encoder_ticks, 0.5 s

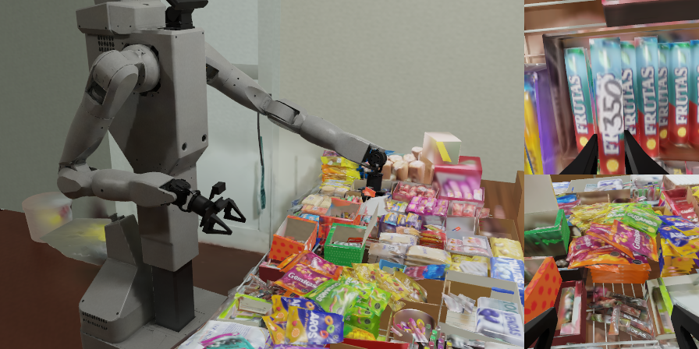R joints 32 -6 -2 127 -8 -25 1, 441 -230 229, 93 7 -35, 6 -100 -4, 90. L joints 42 38 -47 -50 -18 3 72, 679 374 83, 2 -26 -97, -100 -8 0, 20. Torso joints -298. Base. Camera 1218 -1493 933, -45 83 -34, 88 48 0
2411,1981,2029,3488,1960,1764,2064,90,2528,2478,1516,1478,1848,2077,2869,20,-298,0,0,2048

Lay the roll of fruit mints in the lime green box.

2335,1832,1995,3387,1793,1882,2395,83,2528,2512,1525,1401,1855,2121,2915,16,-298,0,0,2048
